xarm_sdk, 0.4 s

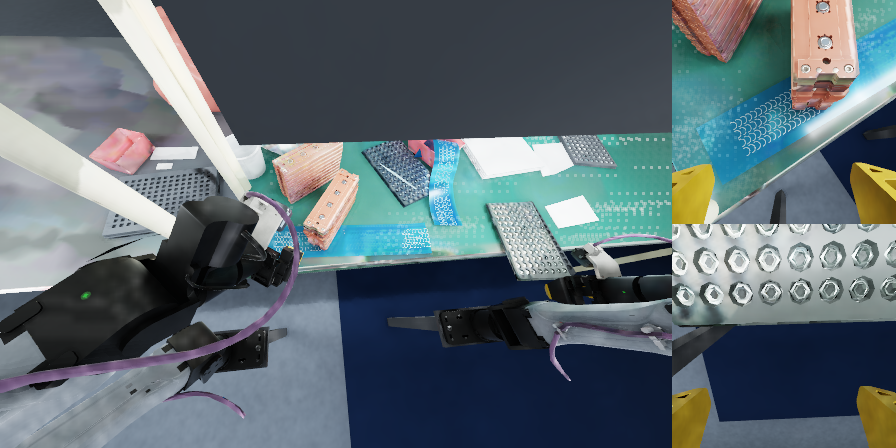R 57 -537 56, 14 1 -99, -6 -100 -2, 81. L 190 161 169, 53 -33 -78, -53 -85 0, 76. Camera 44 71 557, 42 -8 -90, -8 -100 5
right.set_servo_cartesian([57.5, -536.5, 55.7, -178.9, -7.8, -3.8])
right.set_gripper_position(741)
left.set_servo_cartesian([190.4, 161.5, 168.8, -180.0, -38.6, -32.2])
left.set_gripper_position(696)

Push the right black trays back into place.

right.set_servo_cartesian([63.5, -542.6, 30.6, -180.1, -11.4, -2.4])
right.set_gripper_position(751)
left.set_servo_cartesian([190.5, 161.5, 169.0, -180.0, -38.7, -32.2])
left.set_gripper_position(703)
